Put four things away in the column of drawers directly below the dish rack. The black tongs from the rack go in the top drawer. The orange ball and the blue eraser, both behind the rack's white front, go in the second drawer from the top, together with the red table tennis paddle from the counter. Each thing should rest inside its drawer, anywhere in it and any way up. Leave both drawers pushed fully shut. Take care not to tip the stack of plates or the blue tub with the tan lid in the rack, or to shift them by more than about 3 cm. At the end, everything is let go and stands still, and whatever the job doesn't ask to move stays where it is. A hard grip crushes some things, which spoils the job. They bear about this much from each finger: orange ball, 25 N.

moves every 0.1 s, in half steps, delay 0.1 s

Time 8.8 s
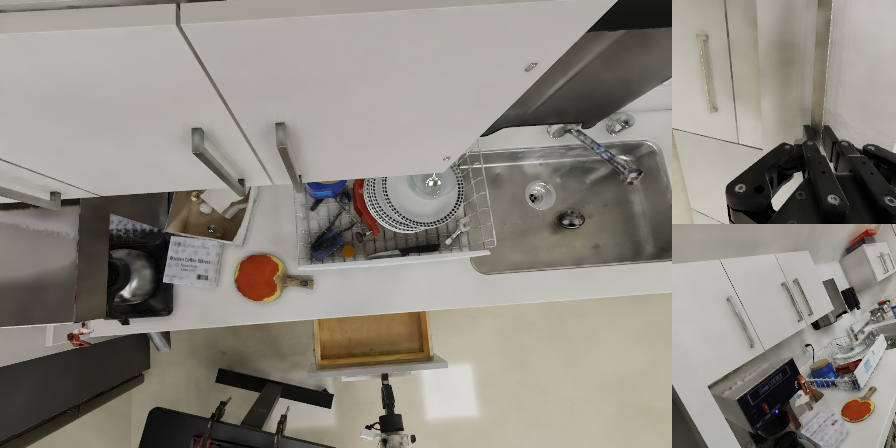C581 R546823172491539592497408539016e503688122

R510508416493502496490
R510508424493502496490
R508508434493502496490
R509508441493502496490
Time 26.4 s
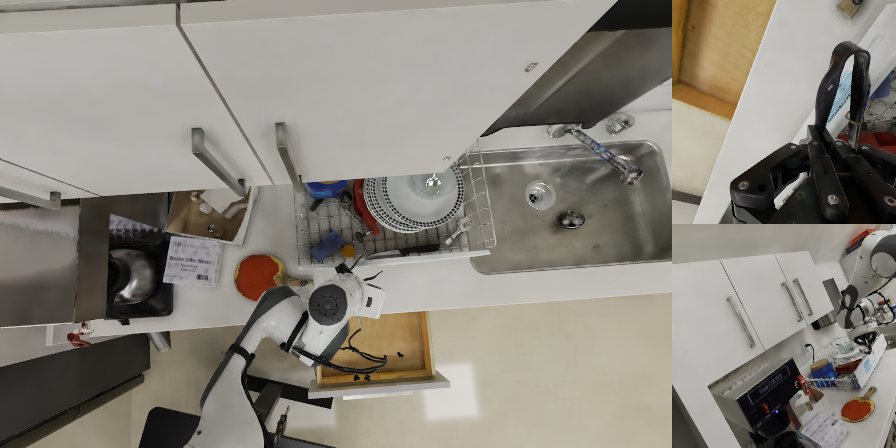C581 R518746247520598509451502587007e441642149

R495520409500510508494
R498524407500510508494
R501532402500512508494
R496526417503508507494
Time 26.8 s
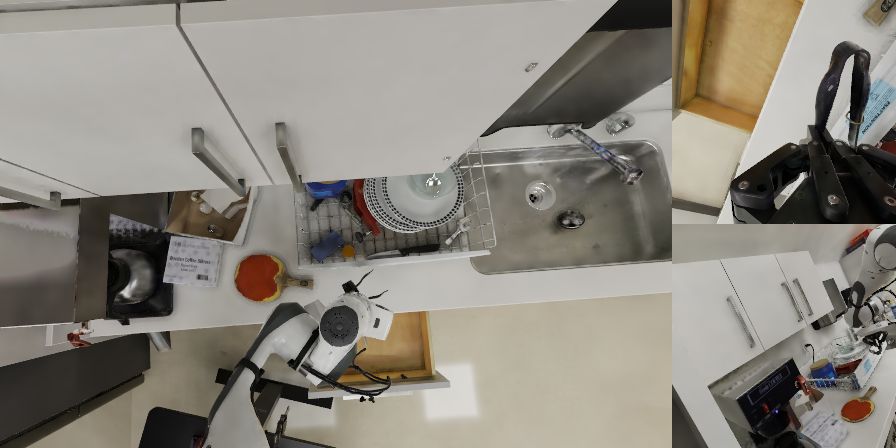C581 R522750235518598506456503590007e443639145

R497532420503508507494
R495536419502508509494
R498544414502510509494
R495536429502508509494
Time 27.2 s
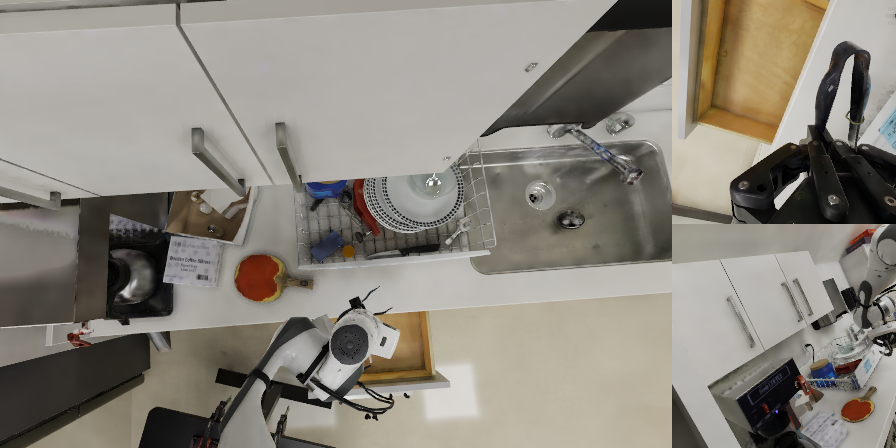C581 R526756225517599503461504592007e444638143

R495540429504506509494
R495544431504506509494
R498550424504508509494
R495544438504506509494
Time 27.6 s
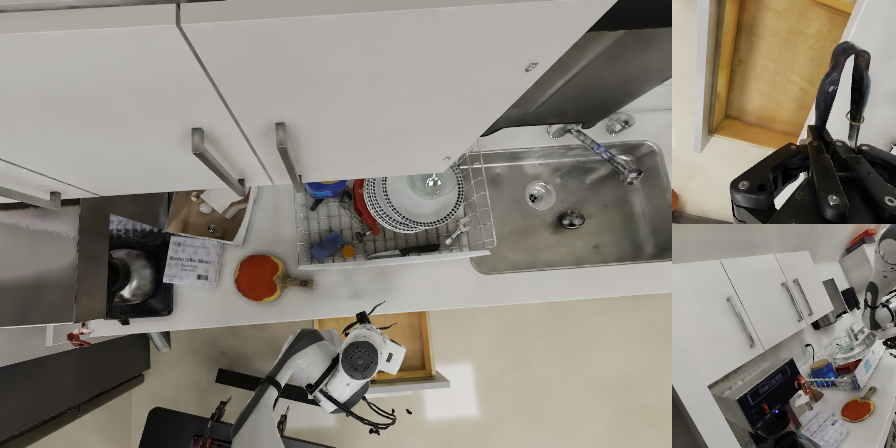C581 R529762215515599501466504594007e447638142

R496554444504506509494
R495564450505504507494
R497578448503506507494
R495568456503504505494
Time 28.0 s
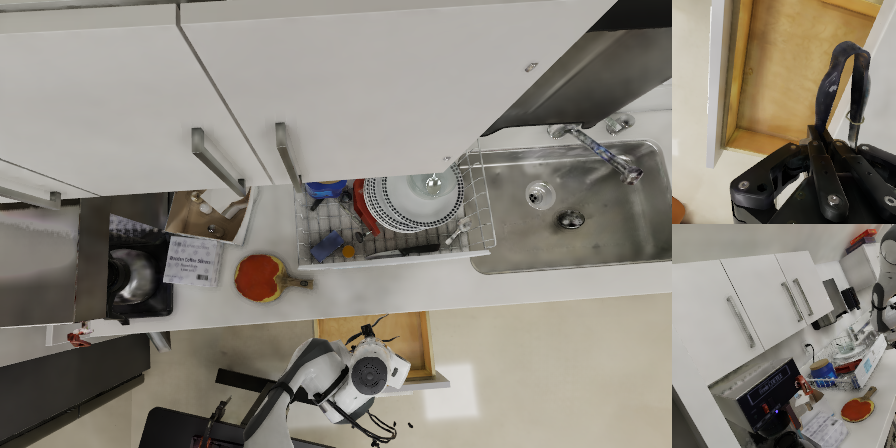C581 R532770206512599500470504595007e449639142

R493574466503502505494
R491580474503502505494
R491590476503502505494
R490578479
